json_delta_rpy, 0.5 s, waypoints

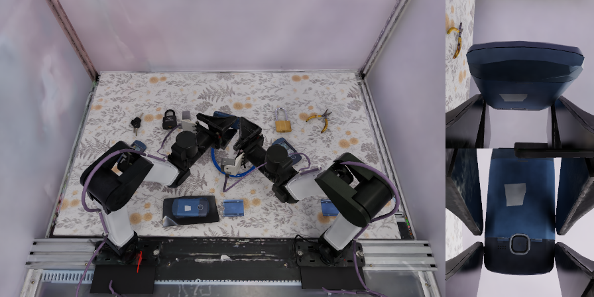R 350 -44 177, 74 67 -2, 1 2 100, 58. L 364 -15 177, 80 -59 -2, 4 2 100, 59. Camera -176 -5 950, 50 2 -86, 1 -100 -2

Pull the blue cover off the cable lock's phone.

{"right": {"position": {"x": 11.8, "y": -10.6, "z": 3.0}, "rotation": {"roll": 3.3, "pitch": 7.8, "yaw": -0.9}, "grip": 0.19}, "left": {"position": {"x": -11.1, "y": 6.8, "z": 2.2}, "rotation": {"roll": -1.2, "pitch": -4.9, "yaw": -0.5}, "grip": 0.21}}
